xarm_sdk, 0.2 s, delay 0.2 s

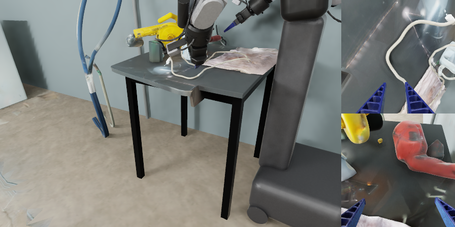R 334 -212 126, 79 13 -60, 15 -99 -2, 103. L 259 305 76, 38 -50 -78, 55 -56 62, 30. Camera -182 1142 357, 49 -73 -47, -84 -55 -3
right.set_servo_cartesian([334.3, -212.1, 125.6, -177.8, -53.3, 6.6])
right.set_gripper_position(850)
left.set_servo_cartesian([259.4, 304.8, 75.9, 141.6, 3.6, 41.9])
left.set_gripper_position(244)

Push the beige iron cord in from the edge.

left.set_servo_cartesian([255.2, 312.5, 101.0, 141.2, 6.6, 43.8])
left.set_gripper_position(246)
